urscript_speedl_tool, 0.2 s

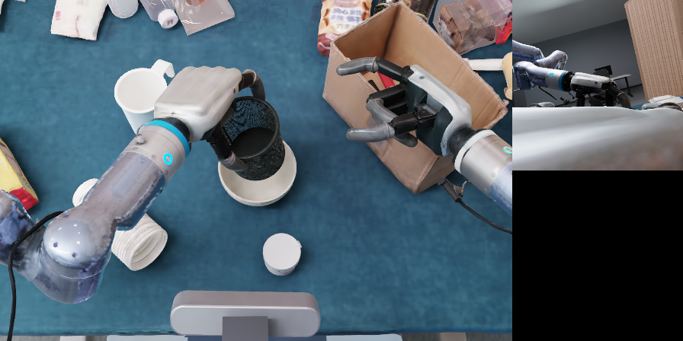R 118 609 373, -98 -21 4, -1 25 97, 96, tips -19 73 135, -29 159 142, -34 76 91, -46 75 79, -60 76 58. L -7 675 367, 62 78 -7, 26 -12 96, 86, tips 6 78 132, 17 156 138, 25 79 87, 42 76 78, 55 79 64. Camera 859, 1 91 42, 100 -1 0

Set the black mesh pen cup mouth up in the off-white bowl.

speedl(in_tool([0.007, -0.002, -0.022, -0.10, -0.34, -0.24]), a=5) # right
rq_move(0) # right
set_thumb([0.000, 0.000, 0.000]) # right
set_index([0.000, 0.000, 0.000]) # right
set_middle([0.000, 0.000, 0.000]) # right
set_ring([0.000, 0.000, 0.000]) # right
set_little([0.000, 0.000, 0.000]) # right
speedl(in_tool([0.011, 0.013, 0.034, 0.19, 0.32, -0.14]), a=5) # left
rq_move(156) # left
set_thumb([0.000, 0.000, 0.000]) # left
set_index([0.000, 0.000, 0.000]) # left
set_middle([0.000, 0.000, 0.000]) # left
set_ring([0.000, 0.000, 0.000]) # left
set_little([0.000, 0.000, 0.000]) # left
